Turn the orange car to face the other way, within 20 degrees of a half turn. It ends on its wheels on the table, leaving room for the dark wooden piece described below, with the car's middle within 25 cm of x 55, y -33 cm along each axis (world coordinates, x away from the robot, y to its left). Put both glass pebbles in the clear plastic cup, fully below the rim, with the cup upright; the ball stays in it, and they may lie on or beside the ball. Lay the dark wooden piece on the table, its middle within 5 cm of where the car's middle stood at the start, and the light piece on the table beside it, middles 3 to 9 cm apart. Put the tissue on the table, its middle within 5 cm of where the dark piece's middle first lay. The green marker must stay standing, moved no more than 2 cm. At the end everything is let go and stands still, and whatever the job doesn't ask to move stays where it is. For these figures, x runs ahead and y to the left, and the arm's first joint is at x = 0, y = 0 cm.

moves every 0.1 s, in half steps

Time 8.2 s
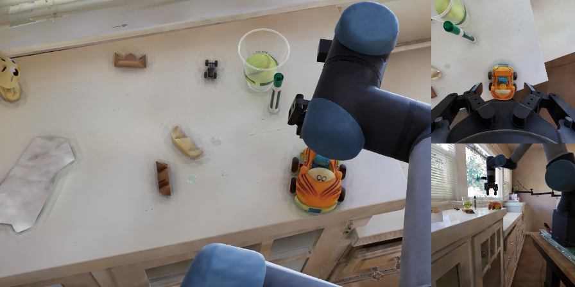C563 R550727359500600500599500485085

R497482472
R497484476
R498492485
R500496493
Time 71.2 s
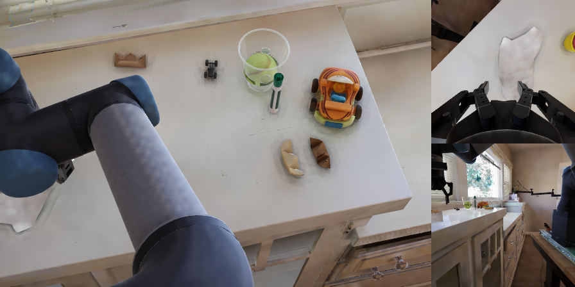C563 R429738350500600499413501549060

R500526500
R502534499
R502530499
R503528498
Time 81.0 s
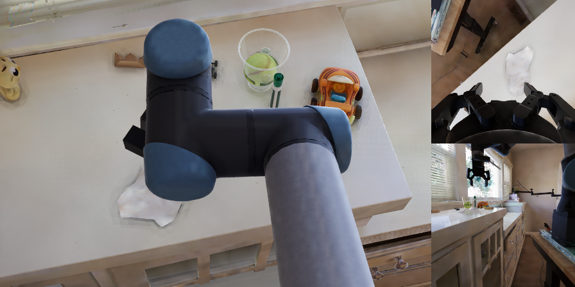C563 R492714342500600500412500548085

hold
hold
hold
hold
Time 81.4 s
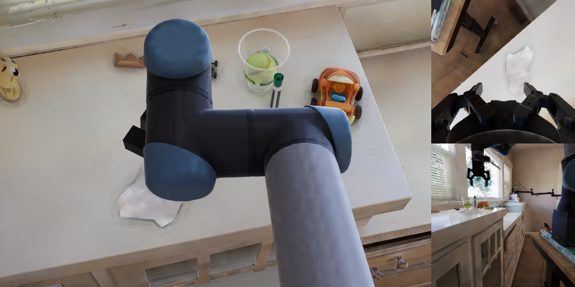C563 R492714342500600500412500548085

hold
hold
hold
hold
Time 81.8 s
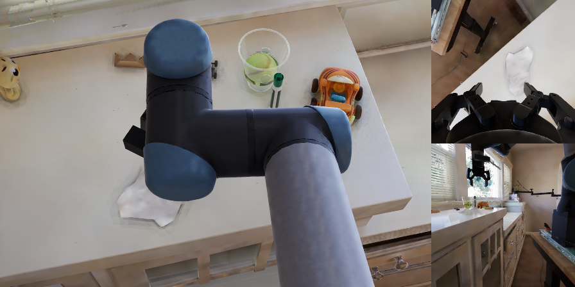C563 R492714342500600500412500548085

done
